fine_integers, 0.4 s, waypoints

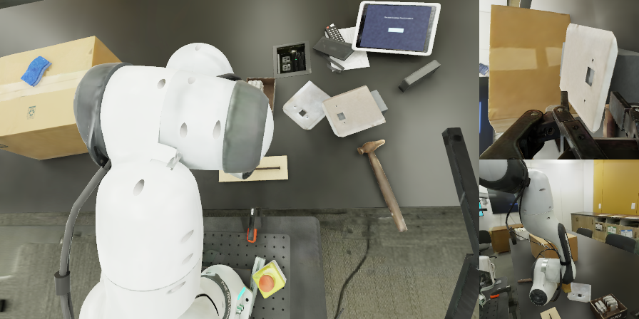R 500 184 152, 51 80 -32, -10 -32 -94, 47. Camera 147 -203 954, 28 20 -94, 3 -98 -20
50023,18405,15169,-18720,4553,-4459,4655

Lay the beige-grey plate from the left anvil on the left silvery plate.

48959,17993,14236,-18509,5943,-4033,4615
